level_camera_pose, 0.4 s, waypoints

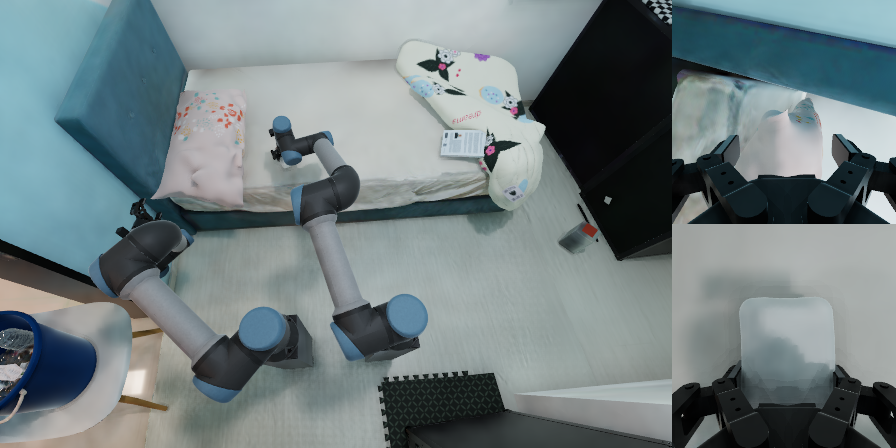R -265 1196 998, -10 97 22, 91 0 42, 69. L -819 1134 676, -14 26 96, -29 -93 21, 85. Camera 1231, -1 89 46, 100 1 0
R434799500490597522591500542069 L295783419486526596471407521085

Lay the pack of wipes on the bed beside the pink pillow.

R434800500490597522591500542029
